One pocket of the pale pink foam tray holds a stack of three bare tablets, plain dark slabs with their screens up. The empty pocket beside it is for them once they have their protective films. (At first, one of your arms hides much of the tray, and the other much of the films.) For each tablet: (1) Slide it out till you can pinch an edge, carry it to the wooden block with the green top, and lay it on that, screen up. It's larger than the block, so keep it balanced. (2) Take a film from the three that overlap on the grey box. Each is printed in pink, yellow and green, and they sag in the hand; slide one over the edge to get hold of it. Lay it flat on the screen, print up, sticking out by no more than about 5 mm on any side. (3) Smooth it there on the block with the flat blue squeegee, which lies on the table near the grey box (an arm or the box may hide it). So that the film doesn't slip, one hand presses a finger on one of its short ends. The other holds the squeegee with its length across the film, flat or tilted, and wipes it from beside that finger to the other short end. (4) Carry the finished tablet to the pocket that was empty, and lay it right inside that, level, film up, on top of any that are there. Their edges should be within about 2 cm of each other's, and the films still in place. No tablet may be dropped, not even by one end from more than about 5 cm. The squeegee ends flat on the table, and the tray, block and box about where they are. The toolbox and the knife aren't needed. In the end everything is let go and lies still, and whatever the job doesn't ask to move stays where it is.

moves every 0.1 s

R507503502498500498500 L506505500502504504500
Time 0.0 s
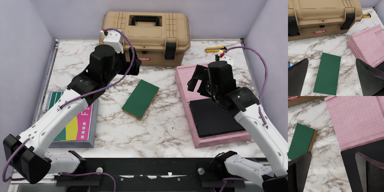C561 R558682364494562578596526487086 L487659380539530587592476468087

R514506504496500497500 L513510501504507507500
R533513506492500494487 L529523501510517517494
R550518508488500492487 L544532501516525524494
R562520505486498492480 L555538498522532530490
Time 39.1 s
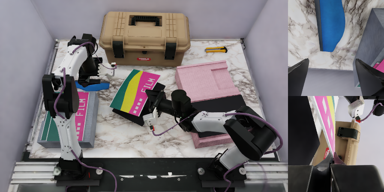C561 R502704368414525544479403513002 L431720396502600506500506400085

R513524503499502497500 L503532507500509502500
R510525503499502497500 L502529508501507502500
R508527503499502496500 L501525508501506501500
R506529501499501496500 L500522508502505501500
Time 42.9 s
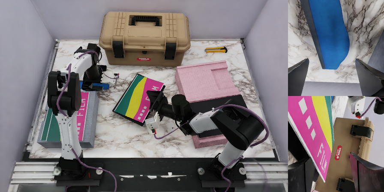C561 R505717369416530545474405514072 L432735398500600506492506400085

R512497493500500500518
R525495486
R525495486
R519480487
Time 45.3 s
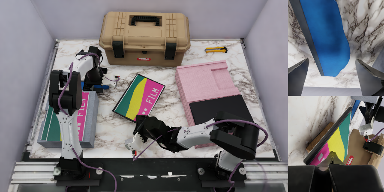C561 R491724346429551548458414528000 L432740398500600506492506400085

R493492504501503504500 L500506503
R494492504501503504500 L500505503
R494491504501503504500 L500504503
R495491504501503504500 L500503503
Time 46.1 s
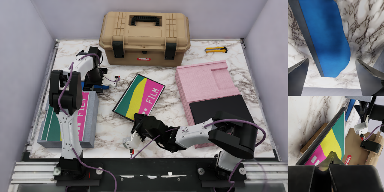C561 R489722348428548550461412528000 L432740398500600506492506400085

L500503502
L500503501
L499503501
L500503501
L500502500
L500502499
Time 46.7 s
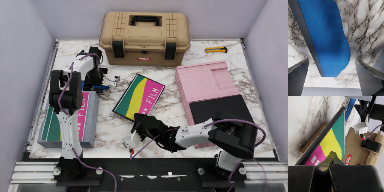C561 R489722348428548551462412528000 L432740398500600506492505400085

L500503497500500499488
L500503495500500499488
L501502494500500499483
L501502497501500498491
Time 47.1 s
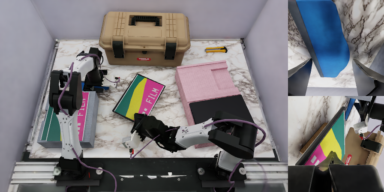C561 R489722348428548551462412528000 L432741396499600504492504400070

L501502497501500498489
L501502498501500498493
R503506498 L501502498501500498482
R505511497500498500500 L501502498501500498482
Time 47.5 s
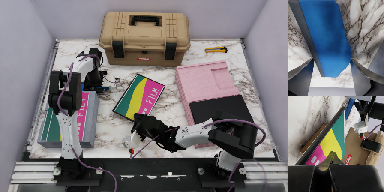C561 R489722348428548551462412528000 L432741396499600505492505400066

R505514497 L501502498501501498483
R505515497 L501502499
R505515496 L502486500
R504513497 L502470502
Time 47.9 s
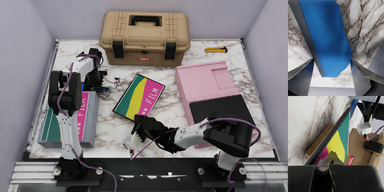C561 R489725347428548550461412528000 L432740396499600505492505400066

R504512497 L502455504
R504511497 L503439507
R504510497 L504432506501499498490
R504509497 L504432500500497498490
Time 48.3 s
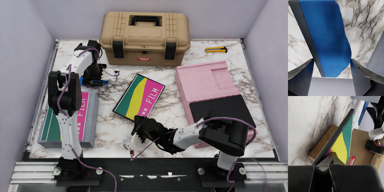C561 R489727347428547550462412528000 L433729400499600508493508401066

R504508497 L508438490498489498490
R505508497 L512443484498481497490
R506508496 L520453475498468496490
R506507496 L528461470498457495490
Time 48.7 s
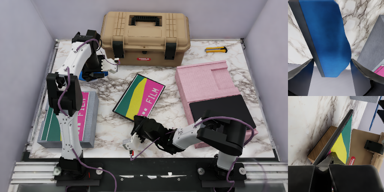C561 R489728348427546551463411528000 L435717399499600508510508401066

R507508496 L535468465499446493490
R507508496500498498500 L540468465501439493490
R506507496500498498500 L542469467503433492490
R505507497499498497500 L545467468505430492490
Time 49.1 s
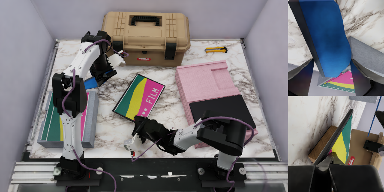C561 R489728347426545550464411526000 L447716392500600505558505419066

R504507498499499497500 L547466471506429492490
R504507498498499497500 L548466472506428491490
R504507499498500497500 L548470474505428491490
R503506499498500497500 L548476475505428490490
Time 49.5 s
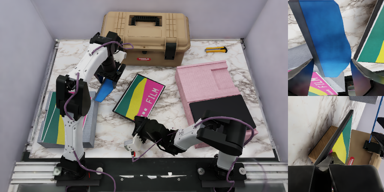C561 R489728347426545550463411526000 L461714385501600507595502469066

R503506499498500497500 L549480480505428490490
R503506499 L550482483505428489490
R503506499 L549482490506428489490
R503506499 L547483494507428488490
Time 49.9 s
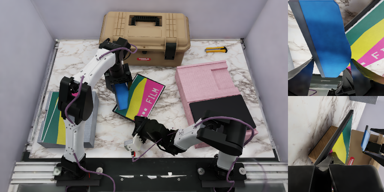C561 R489728347426545550463411526000 L474715379501600507597498523066

R503506499 L542485495507432488490
R503506499 L538486495506436489490
R503505499 L531487494507447490490
R503505499 L525489494507456491490
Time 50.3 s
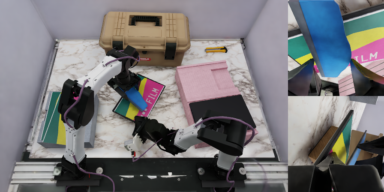C561 R489728347426545549463411526000 L486720375502600508565492576066

R502505499 L517493489507469493490
R502505499 L512495487507479494490
R502504499 L509494488507487496490
R502505500 L507493490507492496490
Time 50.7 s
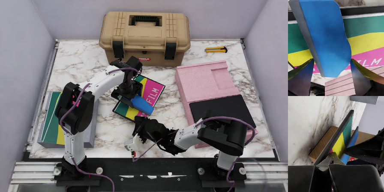C561 R489728347426546549463411526000 L490725369503600508549491587066

R502504499 L506490494508495497490
R502505499 L504488496508497497490
R502504499 L503487497506498498490
R502504499 L503488497504499498490
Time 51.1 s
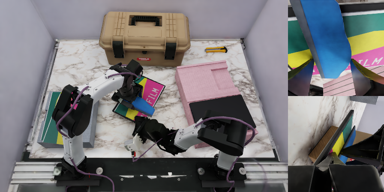C561 R489728347426546549463411526000 L490726368504599513547487588066

R502505499 L503488497503499499490
R502504499 L502488496
R502504500 L502488496
R502505499 L502488496
R502504499 L502488497
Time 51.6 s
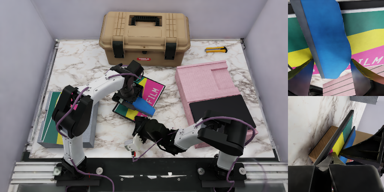C561 R489728347426546549463411526000 L491726367504599513546486588066

R502505499 L501489499
R502504500 L498490502
R502504500 L497493502
R502504499 L497497501
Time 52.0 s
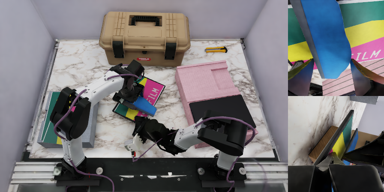C561 R489728347426546549463411526000 L492723366506599516546483587066

R502505499 L497500501
R502505499 L498500501
R502504500 L498500501
R502504500 L498500502
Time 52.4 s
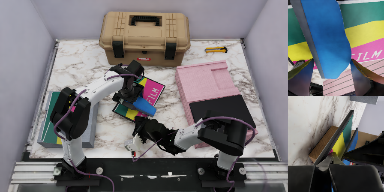C561 R489728347426546549463411526000 L492723366505599515546484587066

R502504499 L499500503
R502504499 L499500503
R502504500 L500500502
R502505500
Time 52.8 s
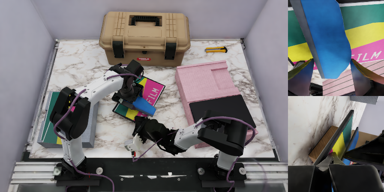C561 R489728347426546549462411526000 L491723366505599515546484588066

R502505499
R502504499
R502504500
R502504500
R502504499
R502504499
R502504500
R502504500
R502504500 L501501500
R502504499 L501504500
R502504500 L500509499
R502505499 L499513497
R502504499 L498518495
R502504500 L496523492
R502504500 L496522491
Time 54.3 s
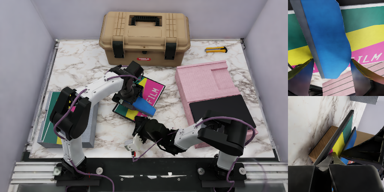C561 R489728347426546549462411526000 L491725366506599516546483587066

R502504500 L497519493
R502504499 L503515505500500500490
R502504499 L508514514502500499490
R502505499 L513513524503500499490
R502504500 L517512533504500498490
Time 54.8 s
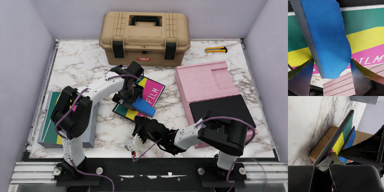C561 R489728347426546549462411526000 L491726366505599515546485587066

R502504500 L522511542506499498490
R502504499 L525509549507498497490
R502504499 L527508555509497496490
R502504500 L527510557509496496490
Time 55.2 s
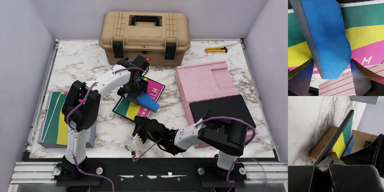C561 R489728347426546549462411526000 L497726375504599514549486586066

R502504500 L523509553508496496490
R502504500 L521510549506496498490
R502504499 L519509546505496498490
R502504499 L517511544503496499490
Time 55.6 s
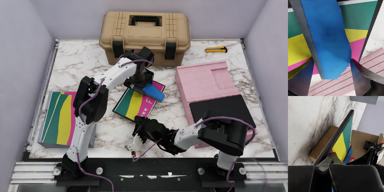C561 R489728347426546549462411526000 L504726389507598519549480585066

R502504499 L515513539501496500490
R502504500 L513515536500496501490
R502504500 L509513530500494501490
R502504500 L507515526501492501490
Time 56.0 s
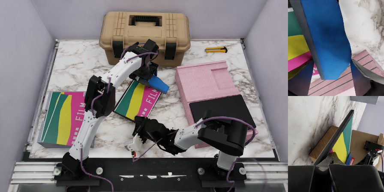C561 R490728347426546549462411526000 L509725399508597522548477585066

R502504499 L504515522501491501490
R501504499 L502514516501492501490
R502504499 L501514516502490500490
R502504500 L500514515503490500490
